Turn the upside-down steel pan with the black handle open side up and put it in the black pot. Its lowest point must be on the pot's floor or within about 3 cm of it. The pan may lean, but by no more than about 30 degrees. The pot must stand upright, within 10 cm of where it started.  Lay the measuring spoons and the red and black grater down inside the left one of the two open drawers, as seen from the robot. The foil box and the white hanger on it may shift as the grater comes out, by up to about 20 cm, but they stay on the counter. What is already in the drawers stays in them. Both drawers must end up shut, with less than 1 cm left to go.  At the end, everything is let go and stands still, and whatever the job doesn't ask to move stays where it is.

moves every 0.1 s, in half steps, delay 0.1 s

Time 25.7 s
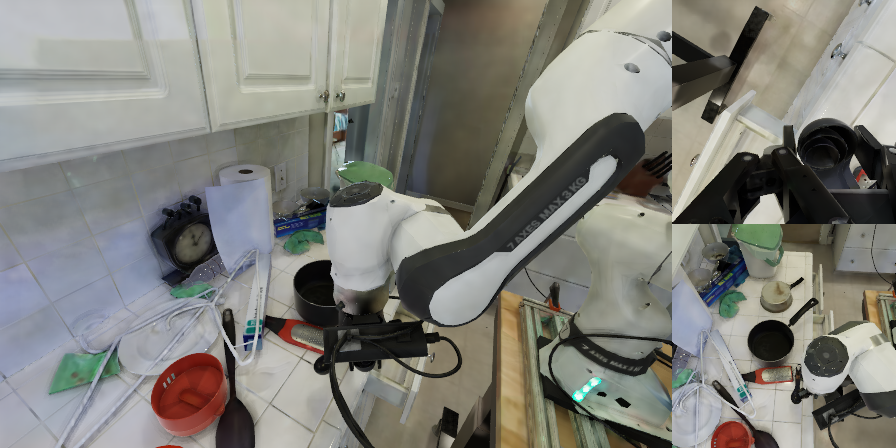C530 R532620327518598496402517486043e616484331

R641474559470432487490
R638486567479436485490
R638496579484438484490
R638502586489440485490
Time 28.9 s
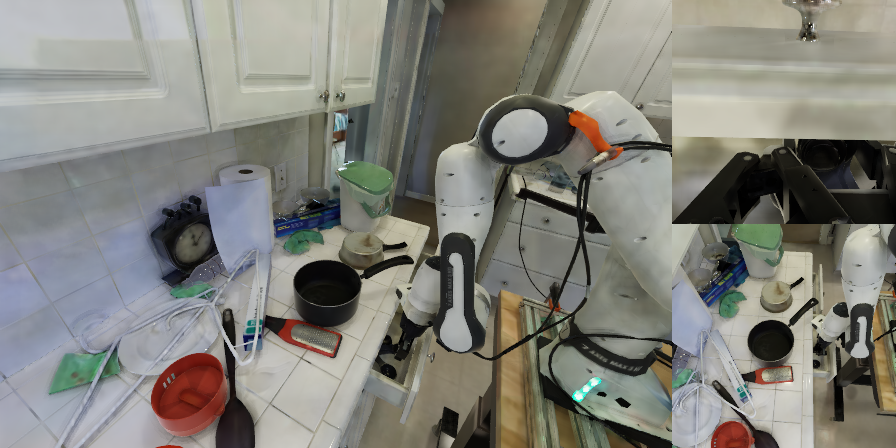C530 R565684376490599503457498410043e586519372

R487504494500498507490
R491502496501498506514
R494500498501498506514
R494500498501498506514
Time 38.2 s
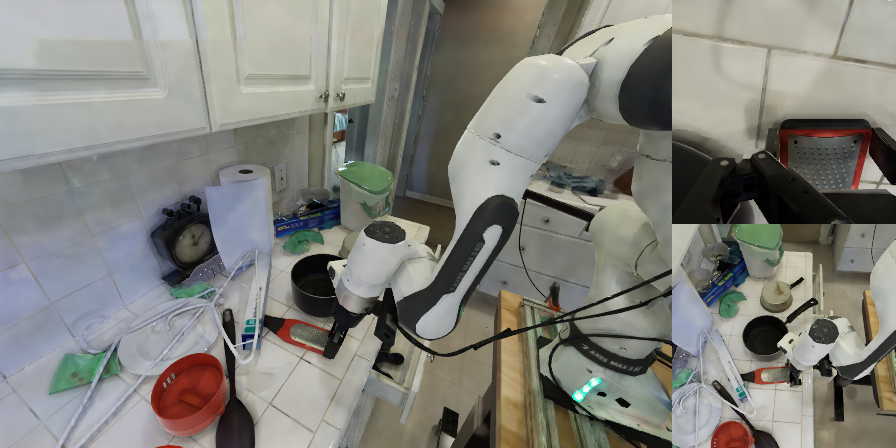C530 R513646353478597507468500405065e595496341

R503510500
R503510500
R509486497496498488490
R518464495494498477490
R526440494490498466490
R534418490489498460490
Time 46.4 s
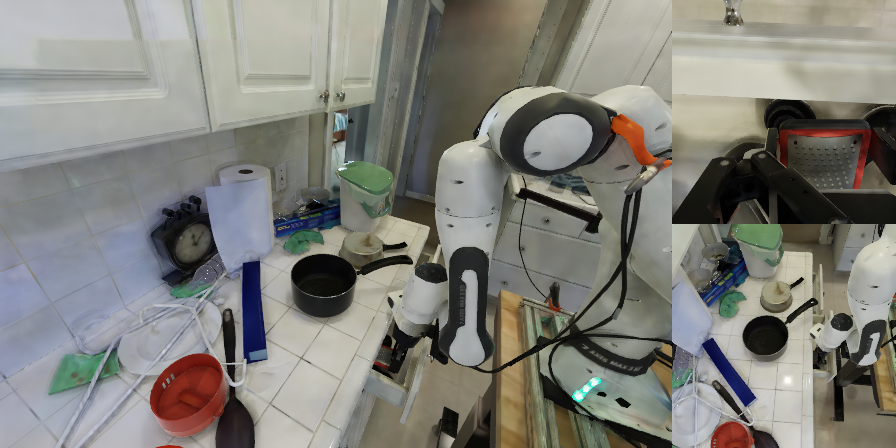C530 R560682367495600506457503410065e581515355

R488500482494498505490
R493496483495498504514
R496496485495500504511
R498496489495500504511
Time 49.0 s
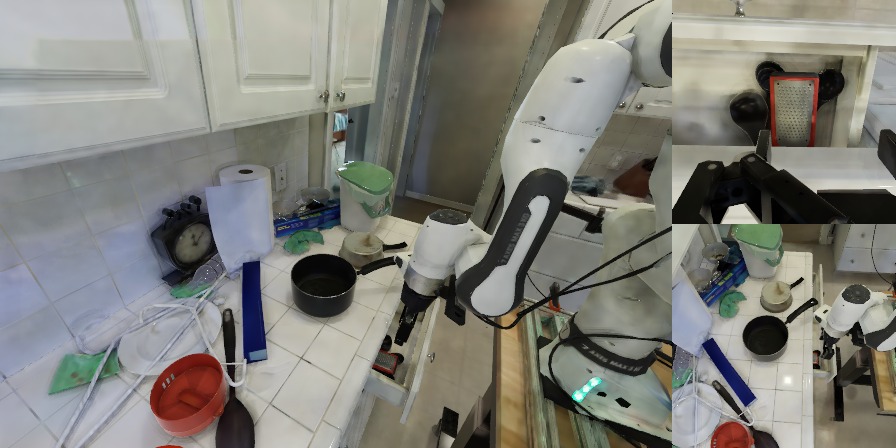C530 R560642366492600500456497410075e619484347

R583380594477494508500
R575390599478492514500
R564408608478488524500
R552422614479486530500
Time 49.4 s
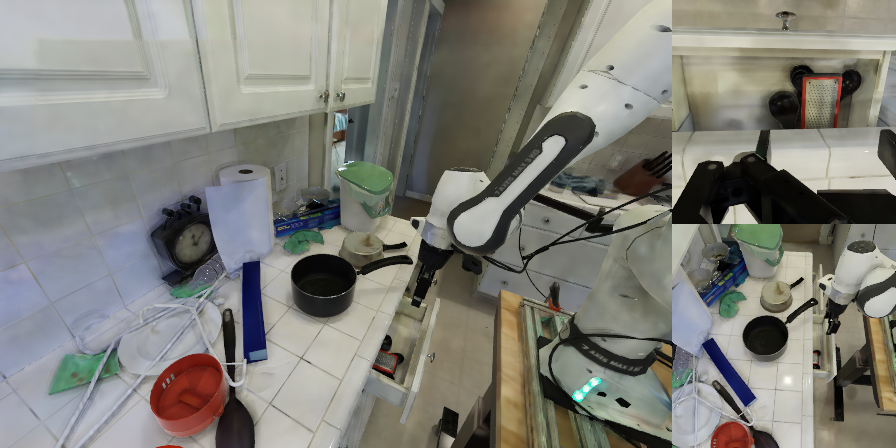C530 R571627383488599491457487411075e639478344

R538436624481482538500
R524446636482480543500
R516452645483478549500
R510456653485478550500
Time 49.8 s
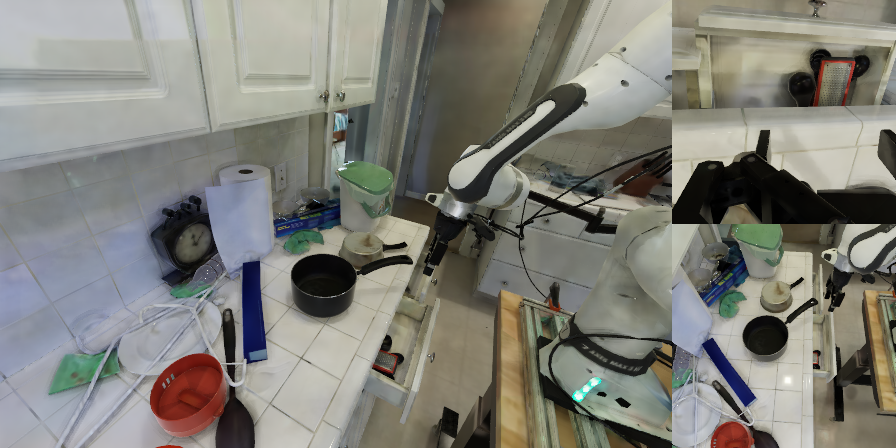C530 R579620401471594481467472410075e646477346

R508464659487478550500
R507470665490478549500
R501484664496476548500
R496496660500474549500
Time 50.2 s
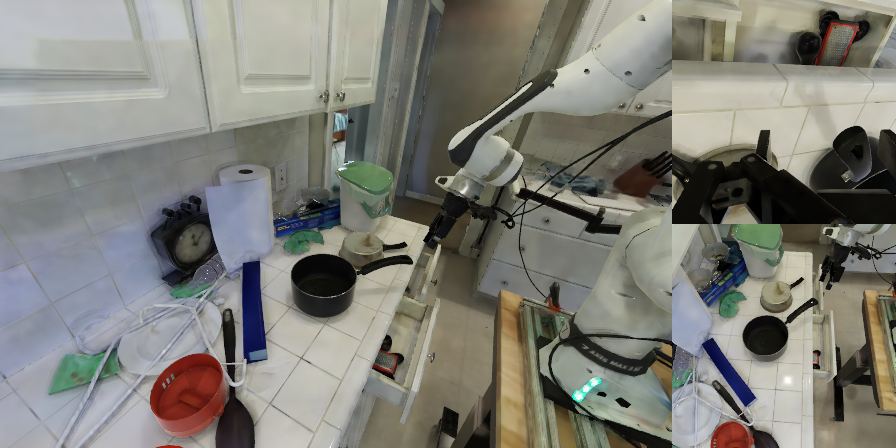C530 R583613422451583473482460410075e641480356

R484518652512468550491
R475536644521464551491
R462560632536460554483
R451576622543458557490e439600643
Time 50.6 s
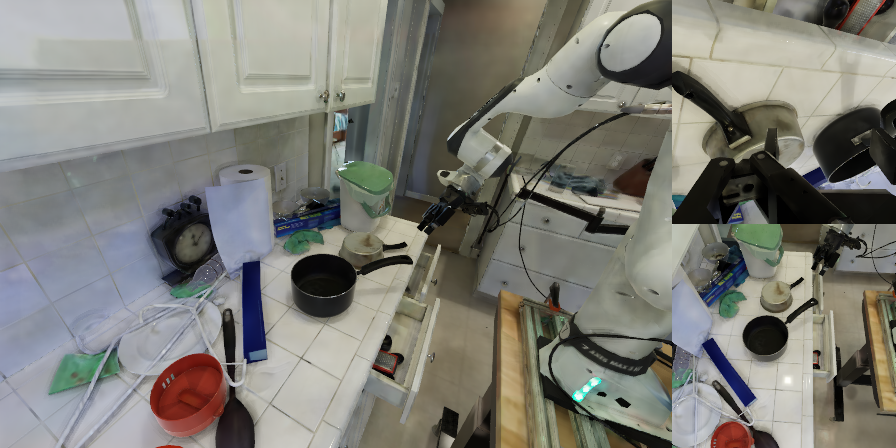C530 R584616441438573471504466406065e631487372

R444586615551456560482e456610640
R441586610554456562490
R452560586540468547491
R465534561526480533500
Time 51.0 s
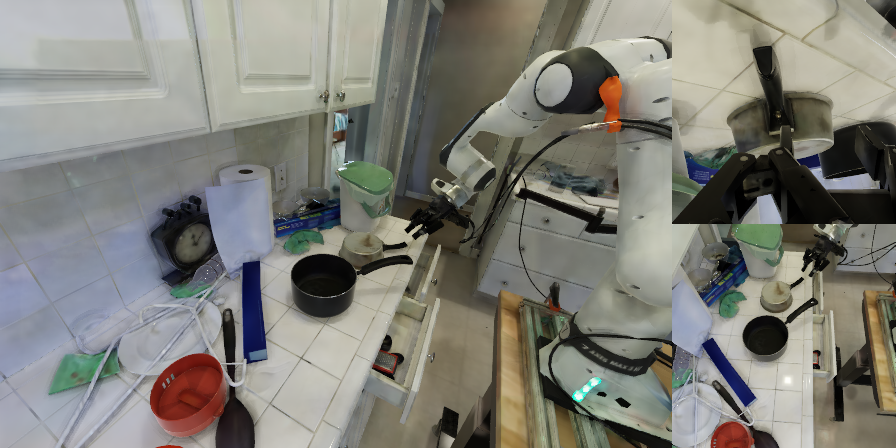C530 R579627452428564473525488404047e625497386

R470506540514488522500
R471486528510494517500
R474480523509496516500
R477480518507498515500
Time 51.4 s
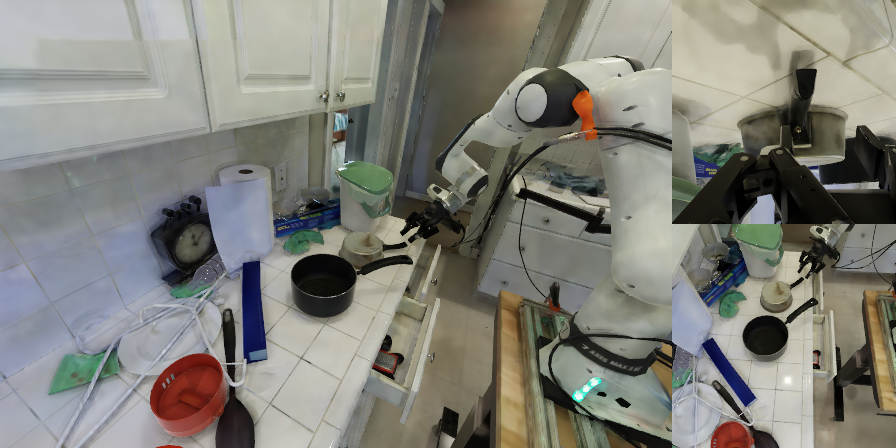C530 R577631456425561473532497405046e623504392

R485488514504498512500
R492496509501500508500
R498502503
R500506500
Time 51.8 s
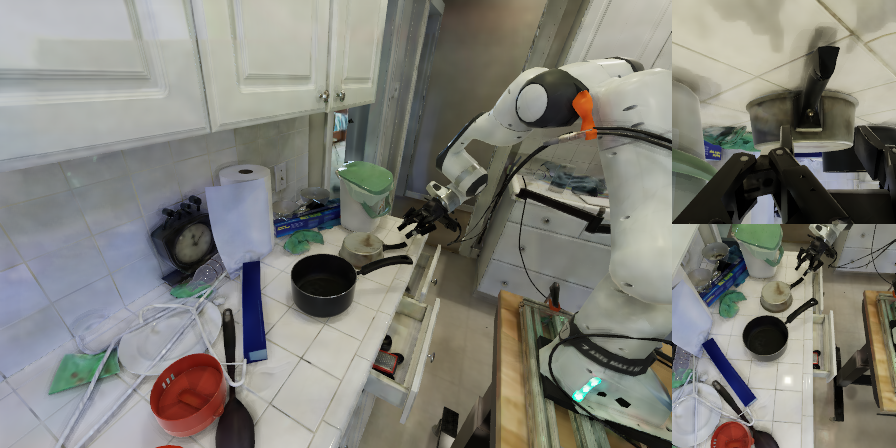C530 R575629458422557474532500405046e624504393

R498504499
hold
hold
hold
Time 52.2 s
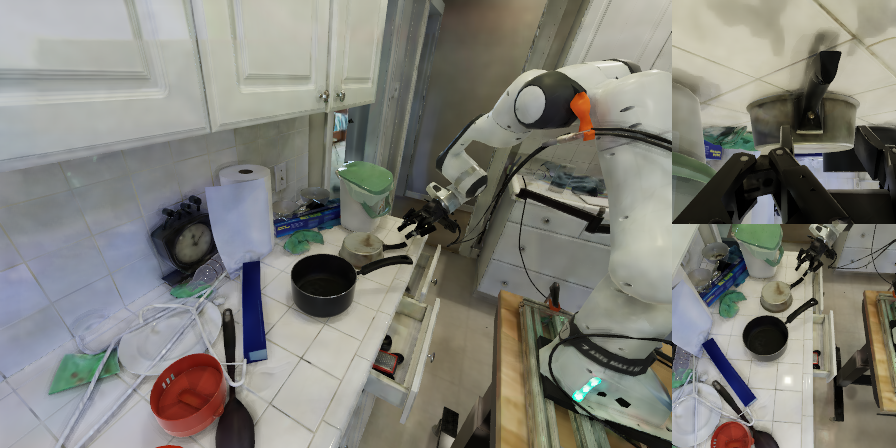C530 R575630458422557473533500406046e624505394

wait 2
R484518491
R467538484
R453558480
R447572475
R452572481503500495500
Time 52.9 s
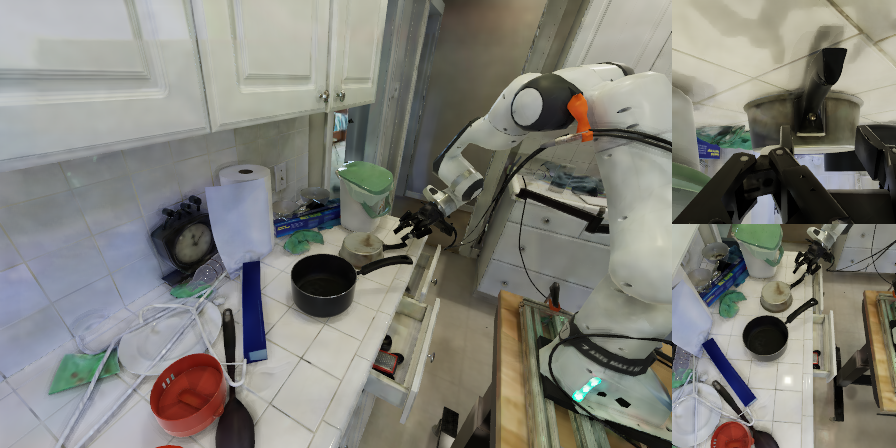C530 R569634455421555472532499405046e622507395

R458566487505500493500
R466550493505500493500
R472540498505500493500
R483526503506500495500
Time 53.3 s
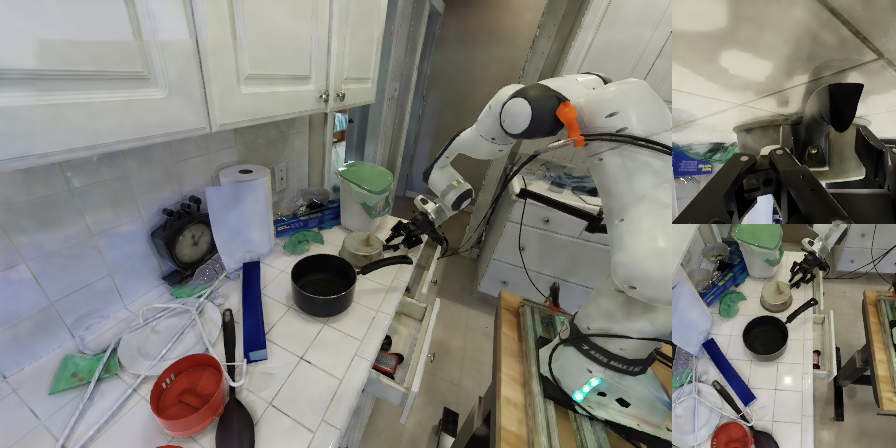C530 R563641452421555471533498406046e618511396

R493518507506502495500
R500514507506502495500
R503512507506502495500
R502512504506500495460
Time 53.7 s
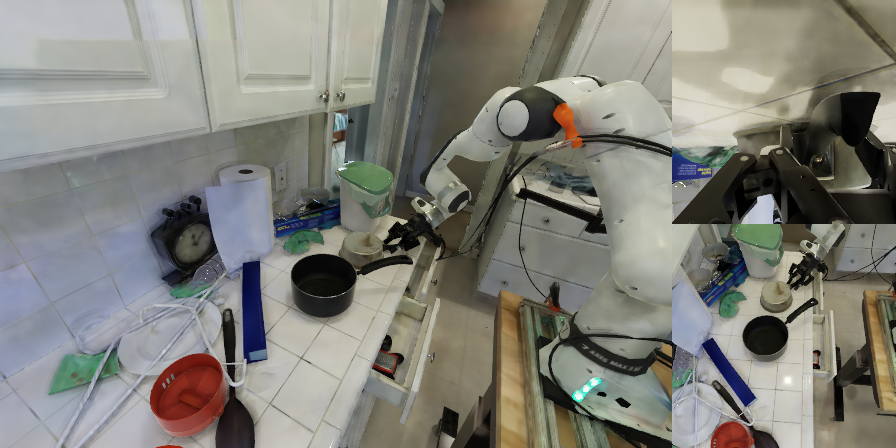C530 R562642453421555472533498405046e618512396

R502512504506500495460
R500510503503500495460
R500508500502500497465
R500504497501500498473
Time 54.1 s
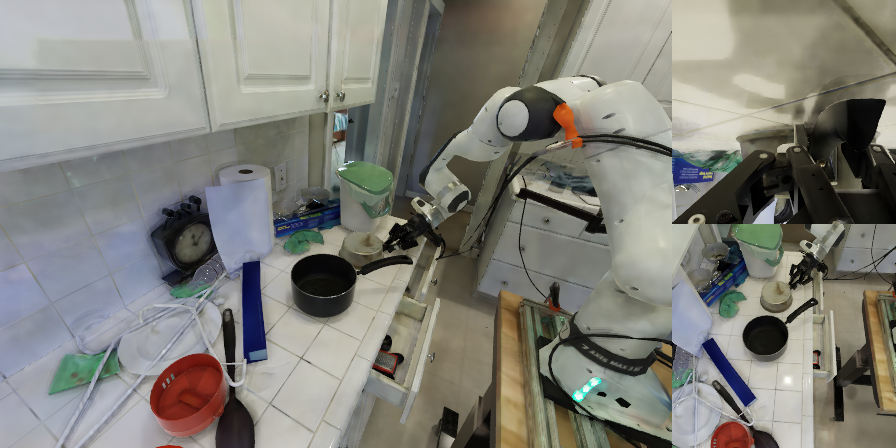C530 R562643453422557473533500405021e617512396

R501504498501500498480
R503504500501500498480
R503504500501500498480
R503504500
R503504500
R503504500
R503504500
R503472500
R503440500
R504396498
R503352495
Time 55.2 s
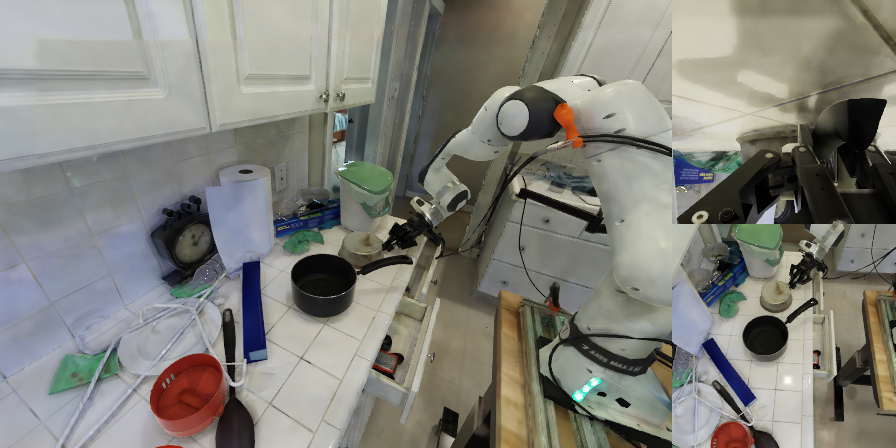C530 R562641455423558474533502405021e618509394

R503332482487504501490
R502326470478508500490e560402425
R502340445455516498490e560414432
R499354424435522496490
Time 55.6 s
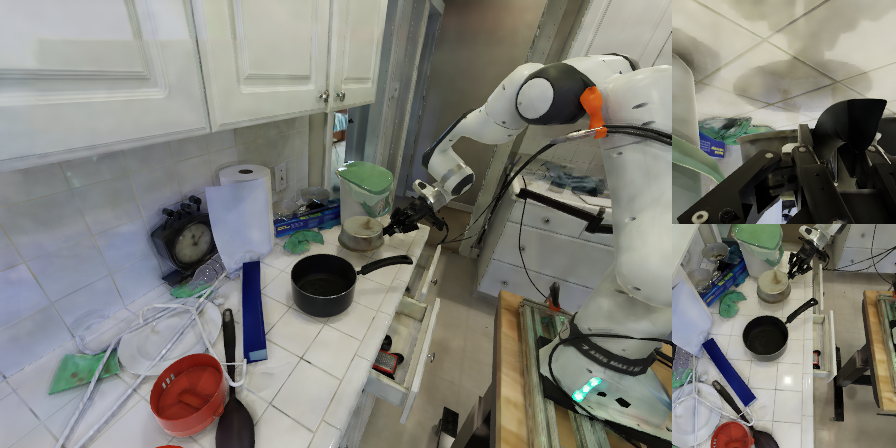C530 R561623455423559475528496404021e621501387

R496372407417528493490
R495384399407530494490
R493394398402532490490
R492398397400530489490
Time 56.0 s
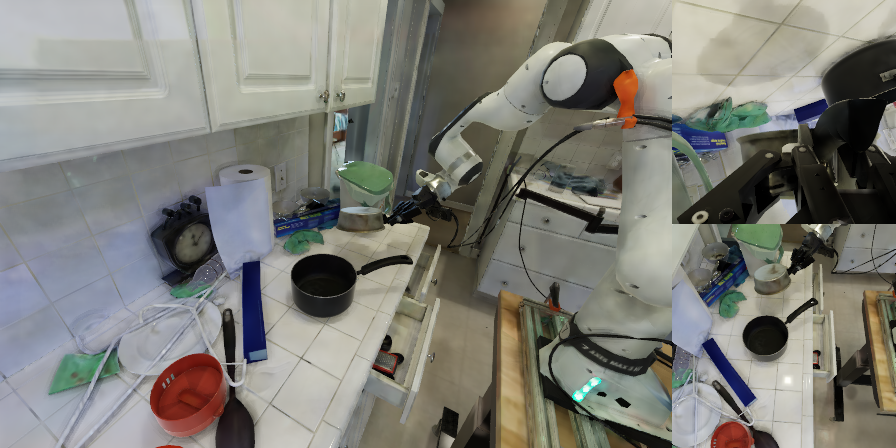C530 R558610445420550467511458410021e625494381

R486400400400528486490
R481398401399528484490
R471398402399526481490
R464398402399524481490
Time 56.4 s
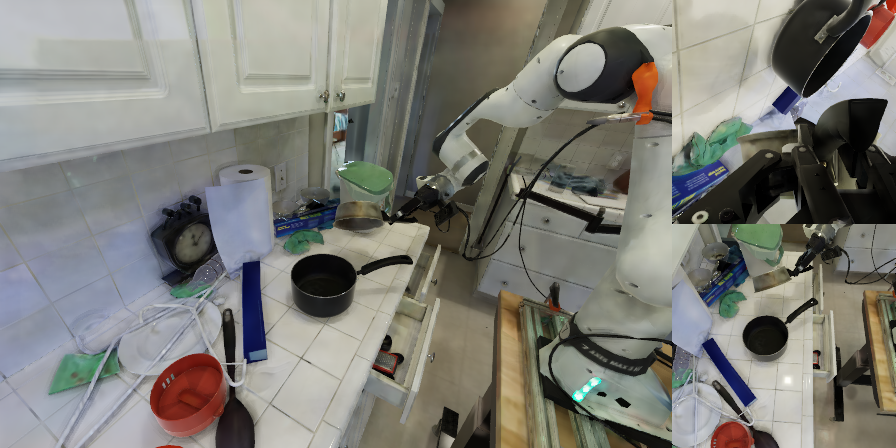C530 R555603433419541458492421439021e627491378

R455398403397522480490
R450402404397518477490
R448408410396514474490
R447412415396512474490
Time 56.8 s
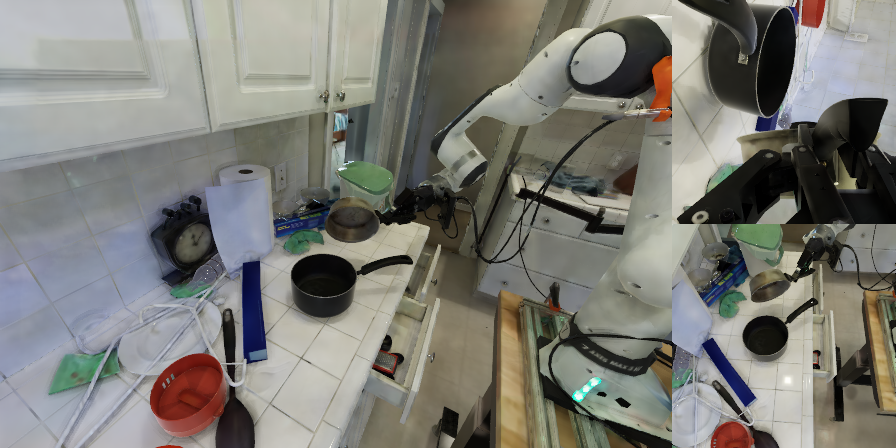C530 R547595420419530450475405483021e627489375

R448422427396510471490
R450428436397508470490
R452440450398504468490
R451452461398500465490
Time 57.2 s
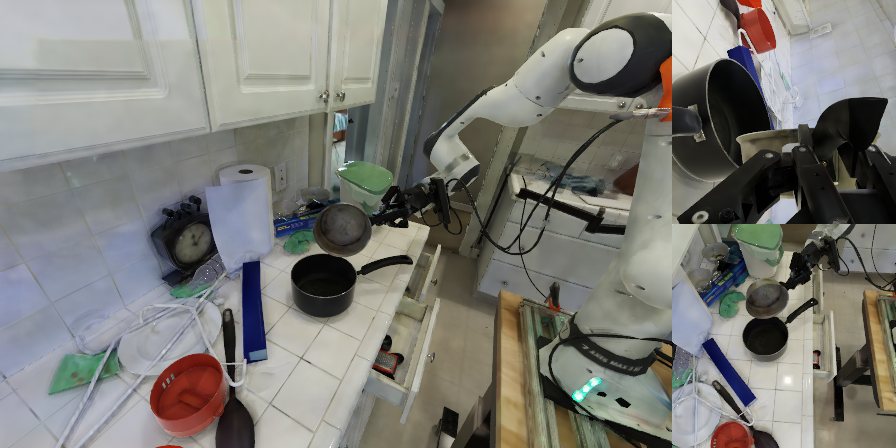C530 R538589410419519444459414530021e624490374

R449466475398496465490
R448476488397492462490
R444484500397488462490
R444490507397486462490
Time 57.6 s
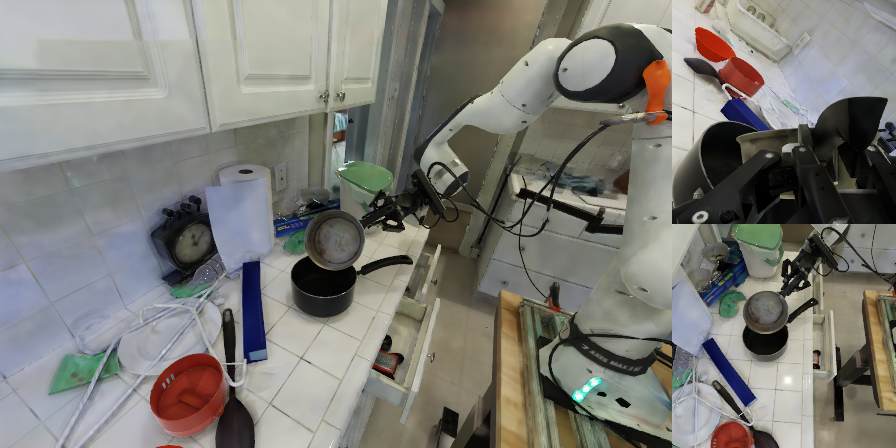C530 R531589406421508439445446564021e619494378

R443492512397484462490
R445494513397484462490
R464484514422486475490
R481474513449488489490
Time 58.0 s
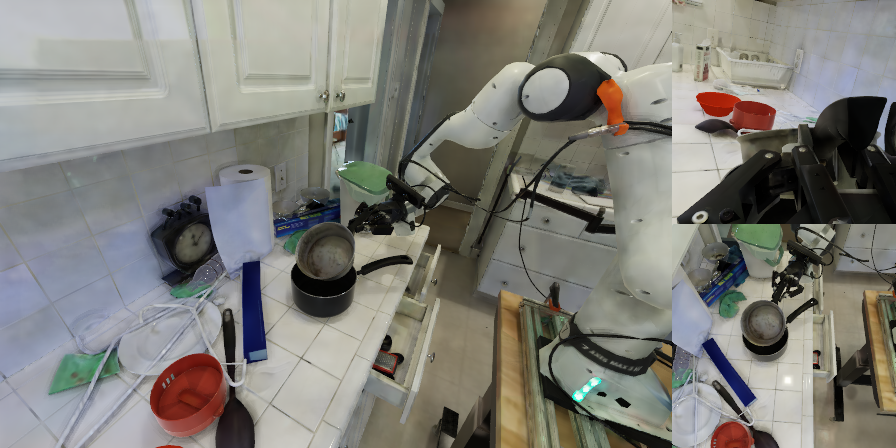C530 R522594406423496436437490577021e613503385

R498464513470490498490
R505454513479492502490
R508450510482494505490
R510450510484494506490
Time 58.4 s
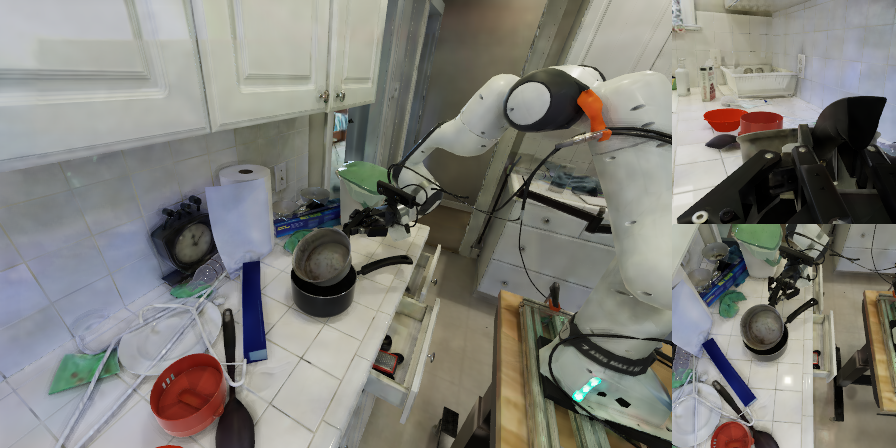C530 R520595407424493435435497576021e611506388

R510458507487494505490
R508472503491496503490
R504486498494496501490
R502496494
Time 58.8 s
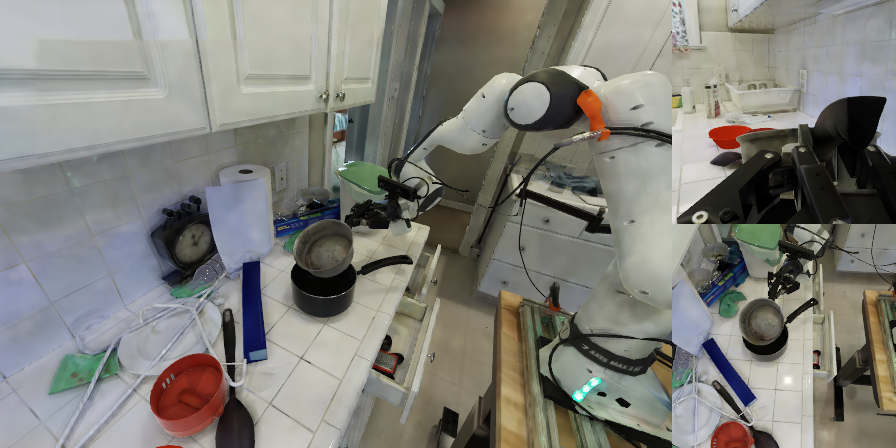C530 R522589409425488435434500575021e612506388

R500502493
R502504494
R502504497
R504504498
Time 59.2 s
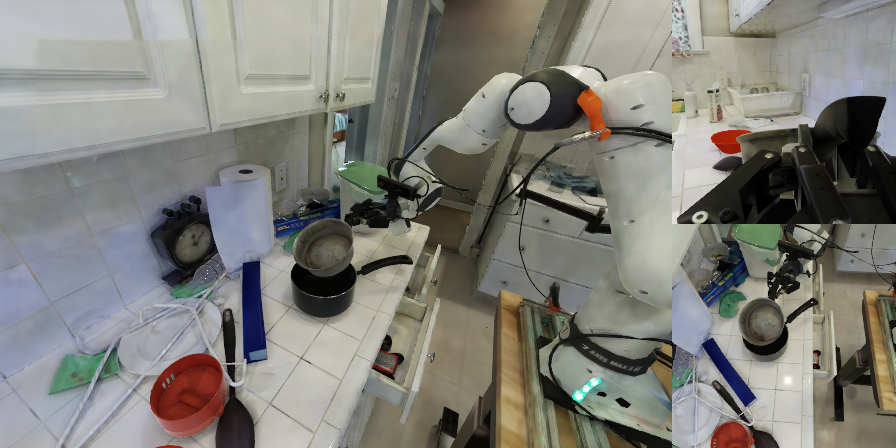C530 R521589408426487434434501575021e612506388

R504504498
R504504498
R503504500
hold
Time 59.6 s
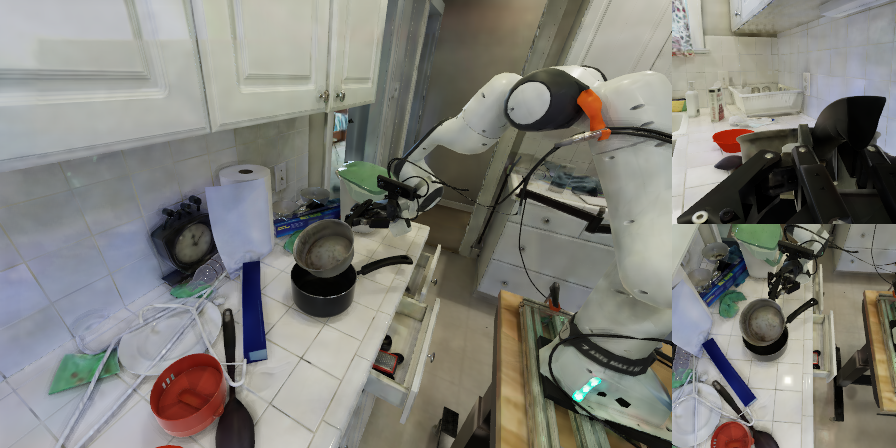C530 R522589408426488434433501574021e612507388

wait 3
R497526500503504495490
R496550499508504489490
R493570495510506485490
R490582493514506483490
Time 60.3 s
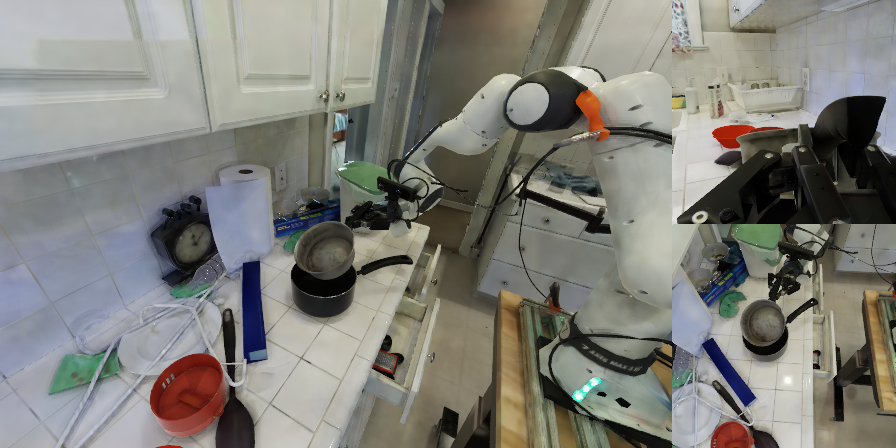C530 R522593409425491434434502575021e611507389

R488582489512506486490
R489582485510504490490
R490576486507502493490
R490570490507502497490
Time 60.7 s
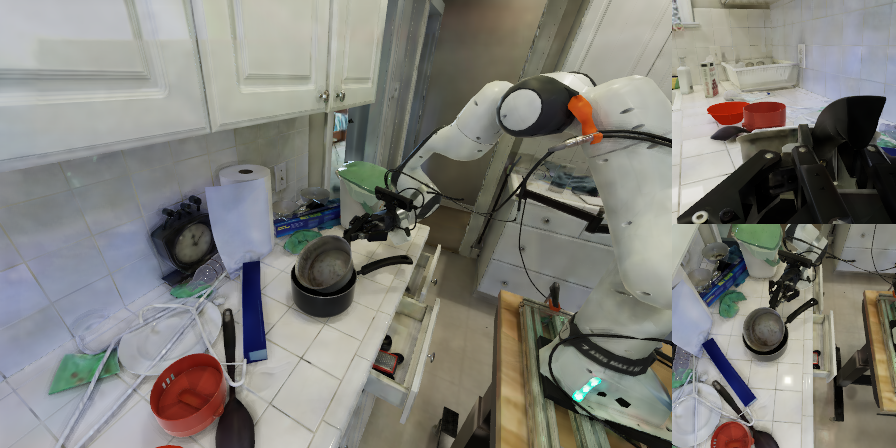C530 R521604407424497435435504576021e609510390

R487560494506502499490
R483552496506502499490
R482536497506502499490
R482522497506502499490
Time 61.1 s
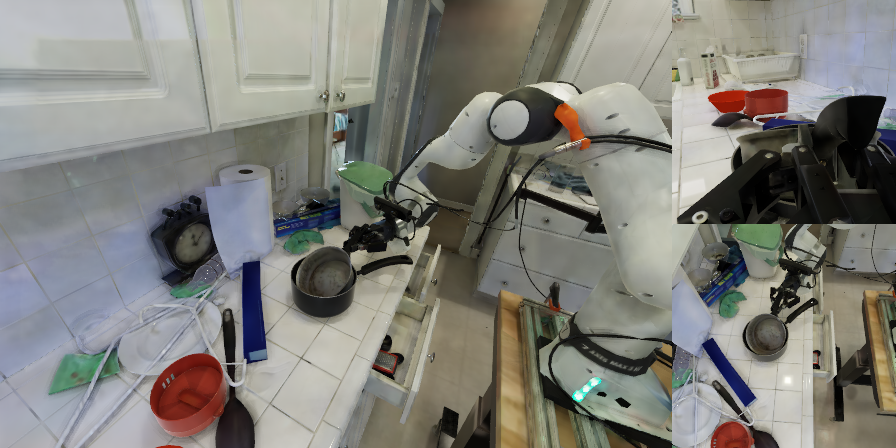C530 R522611406424498435435504576021e607514392

R483512500506502499490
R484506499506504499490
R486506500506504499522
R487508498506504499522
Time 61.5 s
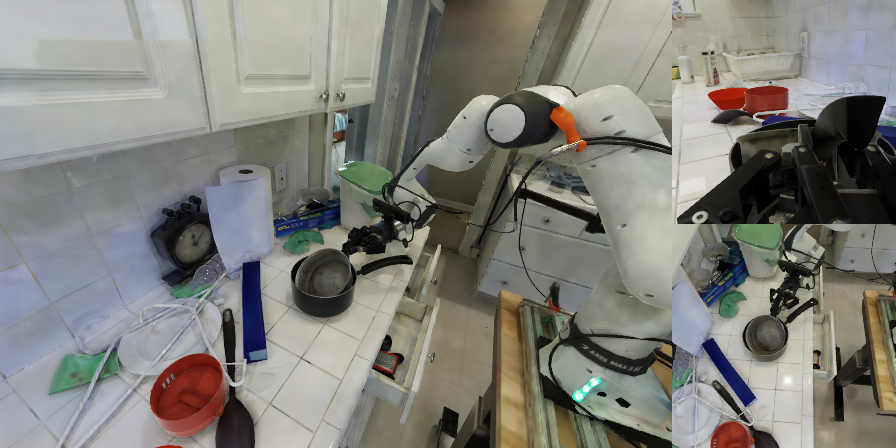C530 R521612406424498435435503576021e606515392

R487504498503504500522
R491504499503504500515
R496506499503502500506
R500504500
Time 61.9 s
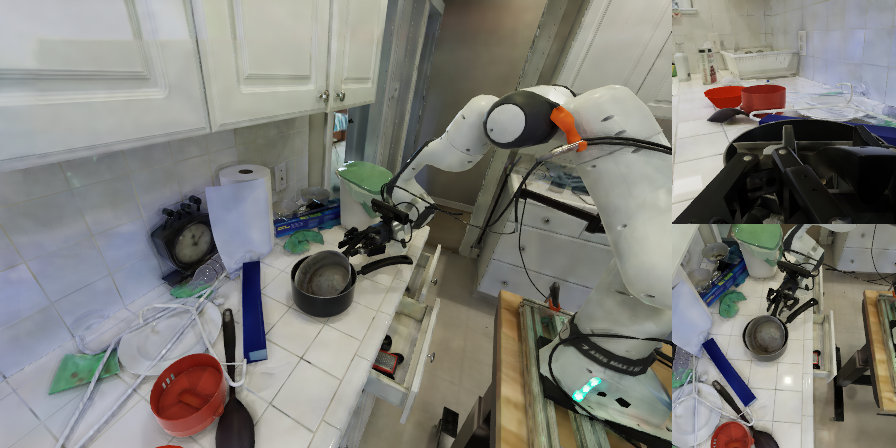C530 R519612406424499435435502576043e606515392

hold
hold
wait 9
R529492525
R557488547
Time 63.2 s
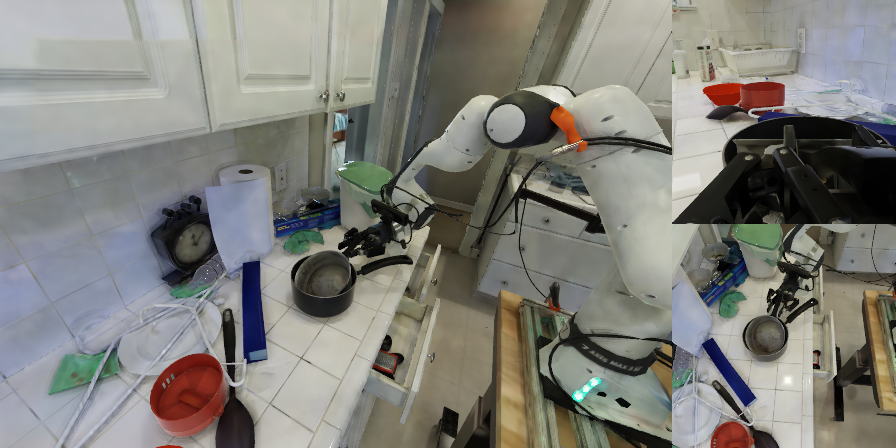C530 R520613406423499436436502577042e606515392

R582482567
R601476575
R612478566497498498500
R615484556496498492500
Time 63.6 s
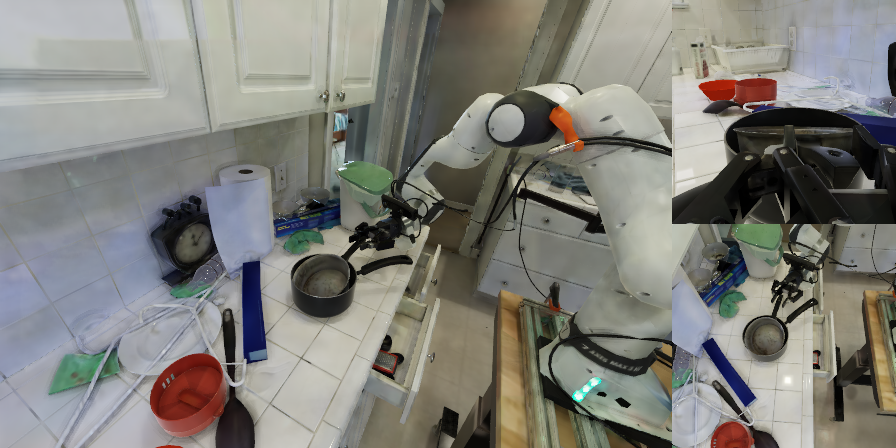C530 R532612418421501439439501579042e611514394

R622494517493504475511
R629502483489510463511
R638506452485516451519
R644510437486522444511
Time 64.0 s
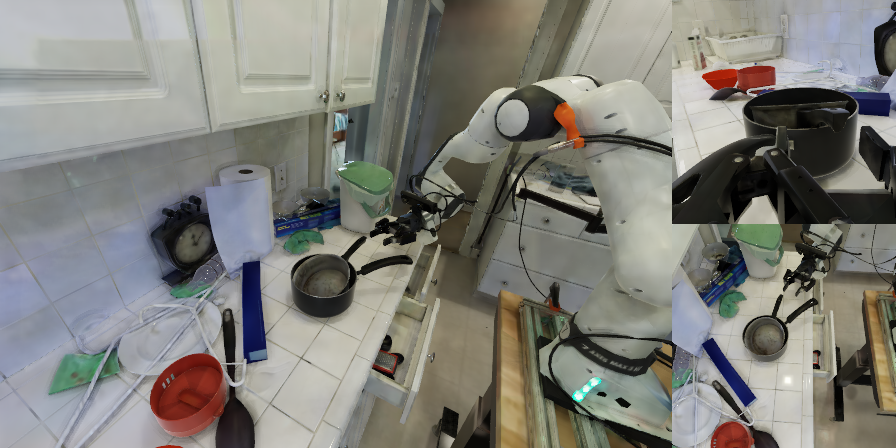C530 R550613421418509444445511583053e617508393

R645510428486524439519
R646508424486526436511
R639514426486526436516
R635520433486526436510
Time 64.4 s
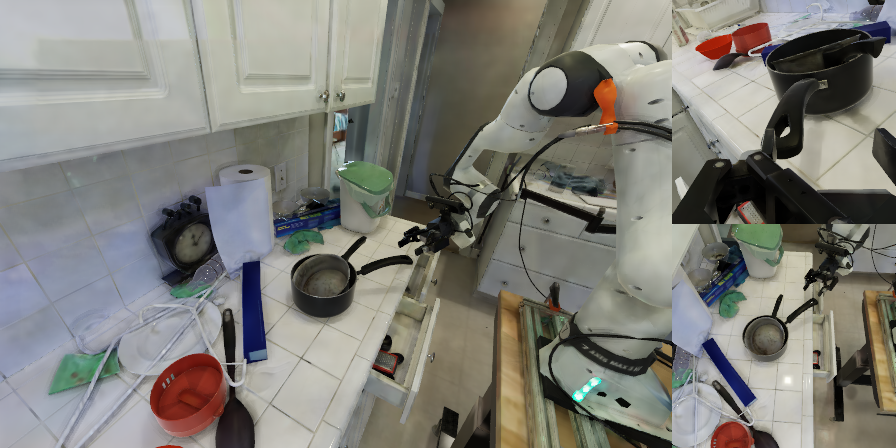C530 R572618414417531455463530588072e625495383

R622538444487528438512
R615554454489528439505
R603576464488528440505
R596592474488526440500
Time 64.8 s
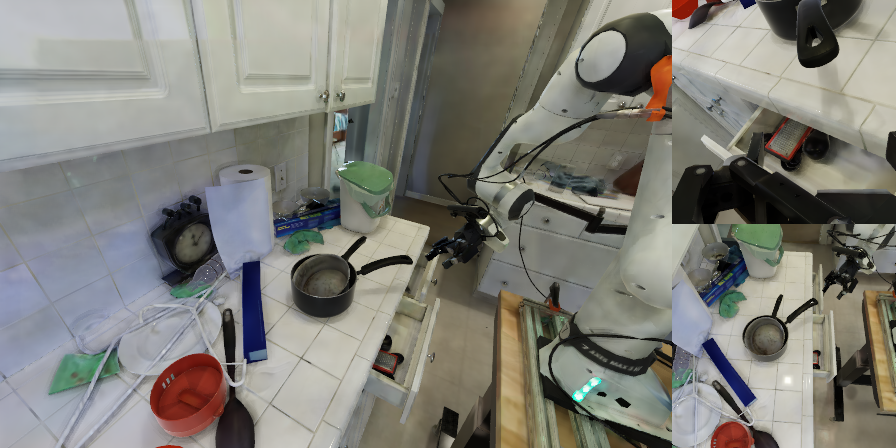C530 R590627406423554466489542590083e632487373

R588610486486526439500
R584620495486526439500
R574628503488526443500e441542549
R569636506490526444500e425560565
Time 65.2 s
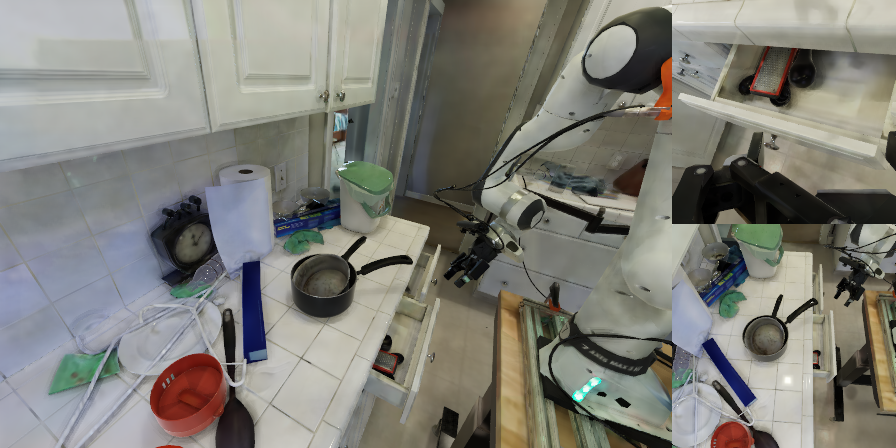C530 R603642403437573472515546587084e630488373

R550644508490522452500
R535650512490518459500
R514654522491514467500
R499660529492510473500
